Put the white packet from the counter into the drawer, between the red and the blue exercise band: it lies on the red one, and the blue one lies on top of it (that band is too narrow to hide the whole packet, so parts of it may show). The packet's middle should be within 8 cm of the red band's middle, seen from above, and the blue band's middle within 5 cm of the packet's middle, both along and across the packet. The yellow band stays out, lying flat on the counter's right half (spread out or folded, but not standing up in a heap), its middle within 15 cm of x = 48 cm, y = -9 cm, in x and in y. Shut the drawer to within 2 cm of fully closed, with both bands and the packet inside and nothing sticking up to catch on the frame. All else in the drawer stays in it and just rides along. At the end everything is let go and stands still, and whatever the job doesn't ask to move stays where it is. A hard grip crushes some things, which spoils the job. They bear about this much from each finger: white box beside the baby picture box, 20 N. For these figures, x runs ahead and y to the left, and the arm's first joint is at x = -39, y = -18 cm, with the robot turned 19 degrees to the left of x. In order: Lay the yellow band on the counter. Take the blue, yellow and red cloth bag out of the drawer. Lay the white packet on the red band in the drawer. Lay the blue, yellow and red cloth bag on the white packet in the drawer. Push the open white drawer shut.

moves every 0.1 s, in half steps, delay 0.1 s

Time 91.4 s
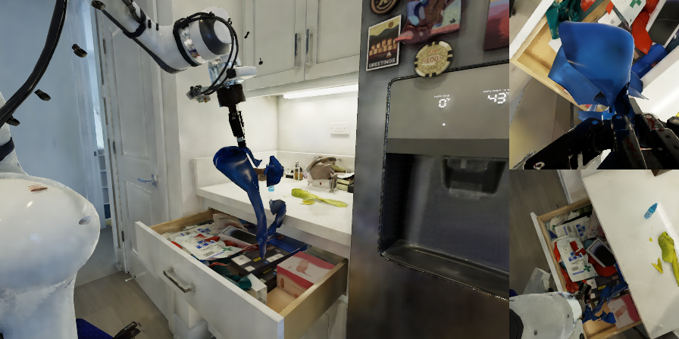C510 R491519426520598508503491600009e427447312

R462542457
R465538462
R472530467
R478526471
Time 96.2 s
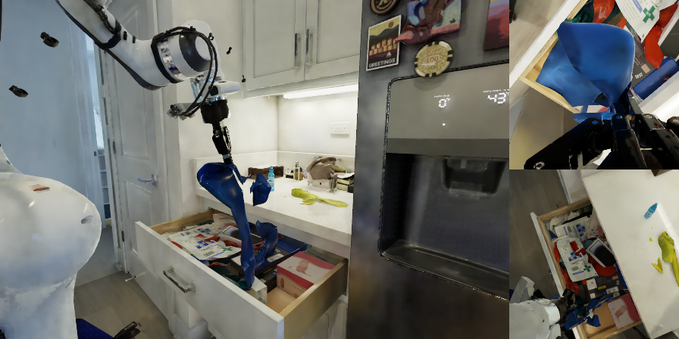C510 R483528419521597510502490599009e422448302

hold
hold
hold
hold
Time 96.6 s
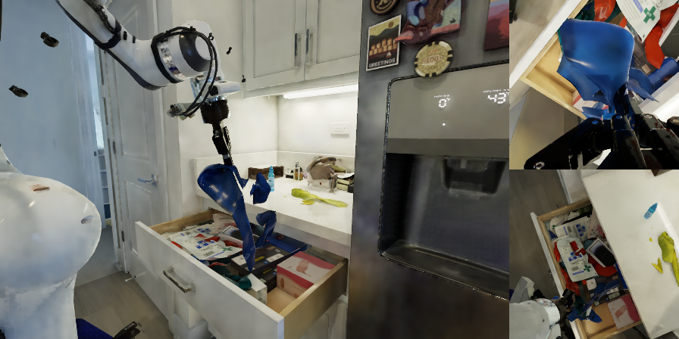C510 R483528419521597509502490599009e422448302

hold
hold
hold
hold
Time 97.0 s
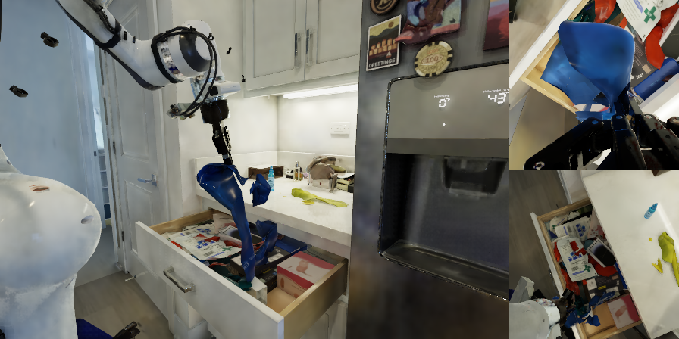C510 R483528418521597509503490599009e422448302

hold
hold
hold
hold
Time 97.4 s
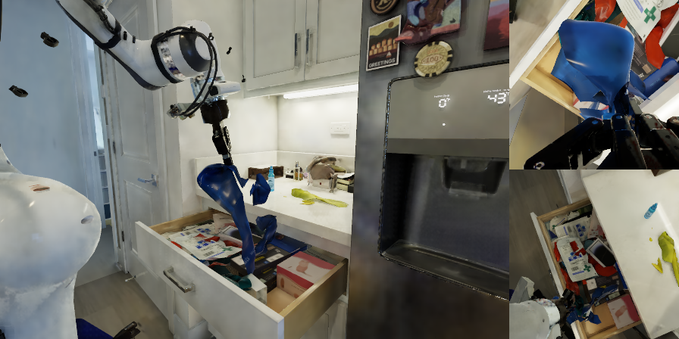C510 R483528418521597509503490599009e422448302

hold
hold
hold
hold
